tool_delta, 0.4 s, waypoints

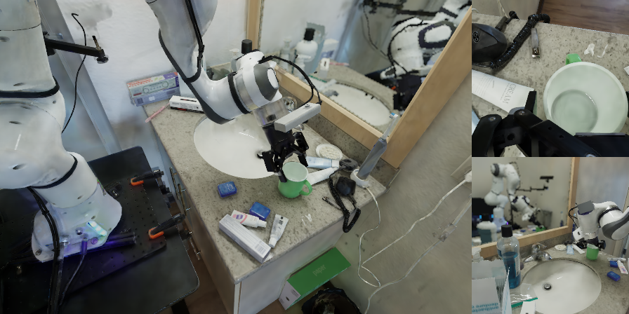R 182 516 444, 42 76 -49, -77 1 -64, 87. Camera 589, 2 71 70, 100 -2 0

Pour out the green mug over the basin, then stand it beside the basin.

R546503415499500499501
